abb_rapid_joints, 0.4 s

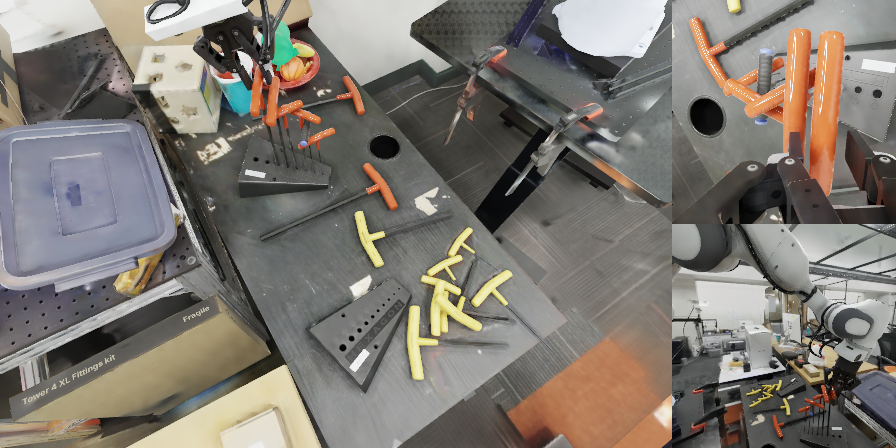R joints -47 49 20 -82 -7 114 103, 569 -317 259, -15 27 -95, 72 -63 -29, 34. Camera 808 145 706, -30 -33 -89, -74 67 0
MoveAbsJ [-47.4,49.5,20.0,-81.9,-7.5,114.4,102.8], vmax, fine, tool0;
g_MoveTo 33.6;

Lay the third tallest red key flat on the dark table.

MoveAbsJ [-47.4,49.1,19.9,-82.2,-7.5,114.3,103.1], vmax, fine, tool0;
g_MoveTo 34.2;
